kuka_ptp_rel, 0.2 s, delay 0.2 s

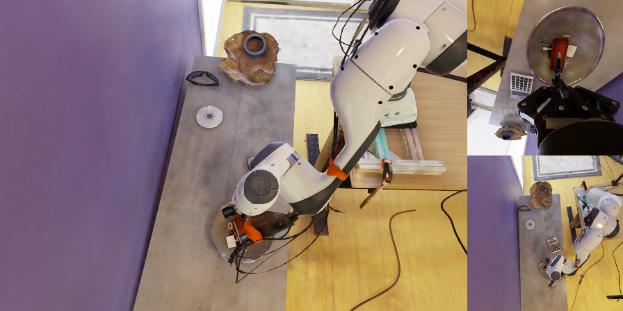R joints 61 37 -18 -101 -1 133 112, 480 427 126, 9 -19 -98, 90 44 -1, 14. Camera 502 736 1058, 1 -46 -89, -100 -3 1

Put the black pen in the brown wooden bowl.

PTP_REL {A1 0.04, A2 0.02, A3 -0.05, A4 -0.05, A5 0.05, A6 0.03, A7 -0.04}
GRIP(0.3)
